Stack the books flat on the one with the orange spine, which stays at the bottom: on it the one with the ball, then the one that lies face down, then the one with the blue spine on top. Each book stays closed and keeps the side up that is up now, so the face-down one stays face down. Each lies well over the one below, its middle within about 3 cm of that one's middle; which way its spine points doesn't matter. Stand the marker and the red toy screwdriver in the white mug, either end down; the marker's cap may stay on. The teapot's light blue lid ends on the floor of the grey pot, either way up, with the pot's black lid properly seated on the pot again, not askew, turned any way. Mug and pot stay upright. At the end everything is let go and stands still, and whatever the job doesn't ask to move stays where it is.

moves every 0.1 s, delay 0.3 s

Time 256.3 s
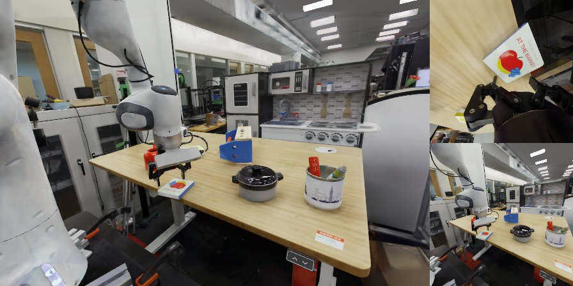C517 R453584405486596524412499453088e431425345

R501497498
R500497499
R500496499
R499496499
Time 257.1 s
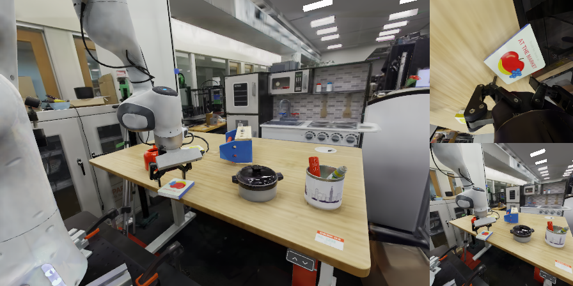C517 R453584405487596524412499453088e432426345

R503497495
R506497490
R507498485501499501500
R508498479501494501500
R509498476501490501500
R510498476501488501500
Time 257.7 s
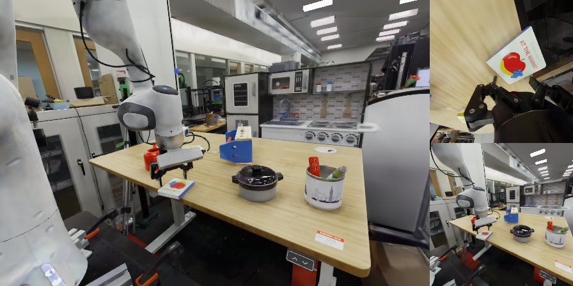C517 R455583404487596524412500453088e432425344

R510498476500488501500
R508499479500490501500
R505500482500492501500
R503500486500494501500
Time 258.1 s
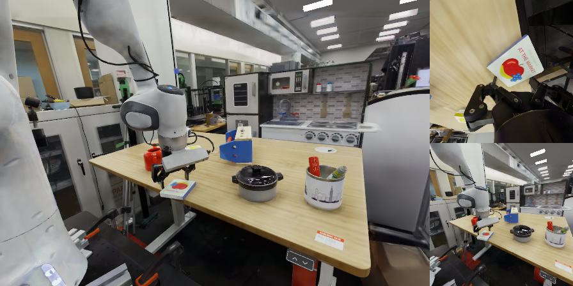C517 R458583399485596523417500444088e432424342

R501500489500495500500
R500500492500497501500
R500500493
R500500493
